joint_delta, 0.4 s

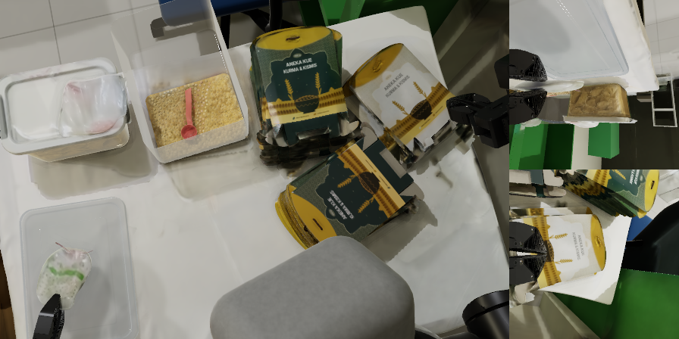R joints 16 -44 -30 -132 -39 80 22, 397 -407 161, 56 17 -81, 29 -96 0, 0. L joints 136 88 48 -110 157 -18 -71, 214 399 87, 90 -34 -26, 24 -10 97, 9. Camera 147 35 1136, 21 -5 -98, -23 -97 0

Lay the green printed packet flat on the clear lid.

L523548476542521488482493
